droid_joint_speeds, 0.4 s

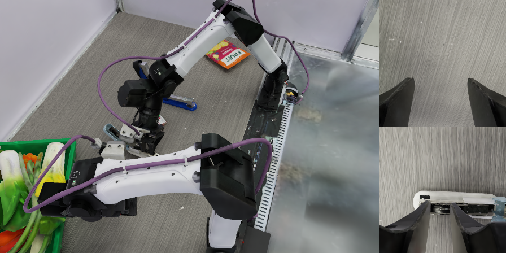R joints 48 126 94 -29 -24 -35, 305 104 42, 1 61 -79, 100 -1 0, 24. L joints 18 89 70 -72 38 89, 276 312 139, 18 -59 -79, -95 -31 2, 60. Camera 4 561 868, 20 -57 -80, -94 -34 0

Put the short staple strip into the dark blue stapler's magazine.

[0.00, 0.00, 0.01, -0.01, 0.00, 0.00, 0.94, 0.00, 0.00, 0.00, 0.00, 0.00, 0.00, 0.30]
